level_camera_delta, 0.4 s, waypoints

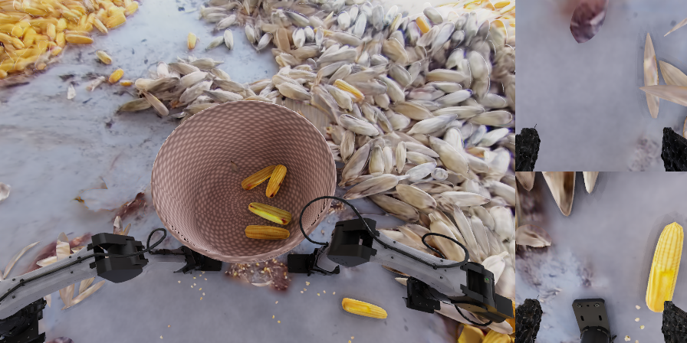R 432 760 43, 3 99 11, -20 11 -97, 77. L -611 712 -56, -25 96 -14, -48 1 88, 78. Camera 954, -2 86 51, 100 2 0

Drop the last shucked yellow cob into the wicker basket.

R434552426493499516501 L500500500500500500499
